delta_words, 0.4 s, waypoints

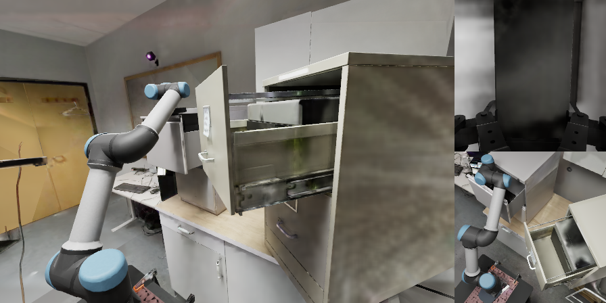R -307 148 1089, 11 99 -7, -62 2 -78, 54. Camera 669, -1 23 97, 100 6 0

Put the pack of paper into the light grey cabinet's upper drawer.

R left 2 down 3 near 3 tipleft 1 close 41
